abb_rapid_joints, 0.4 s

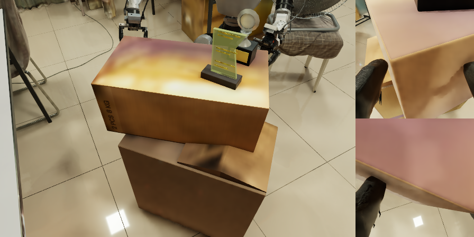R joints -6 -42 -9 45 1 -2 52, 279 -348 762, 64 23 -73, 50 -85 18, 79. L joints 35 9 -3 1 0 -22 -20, 205 129 759, 92 -28 -28, -29 -96 -1, 79. Camera 1044 158 1321, -62 -26 -74, -37 93 -2
T_ROB_R: MoveAbsJ [-6.2,-42.3,-9.0,45.2,1.2,-2.4,51.9], vmax, fine, tool0;
T_ROB_R: g_MoveTo 79.0;
T_ROB_L: MoveAbsJ [35.3,9.3,-2.7,1.1,0.0,-22.4,-19.9], vmax, fine, tool0;
T_ROB_L: g_MoveTo 79.0;

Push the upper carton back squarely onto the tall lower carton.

T_ROB_R: MoveAbsJ [-5.9,-37.7,-9.6,41.0,3.9,-6.6,52.0], vmax, fine, tool0;
T_ROB_L: MoveAbsJ [29.0,12.4,-0.3,2.7,-4.4,-21.3,-23.4], vmax, fine, tool0;
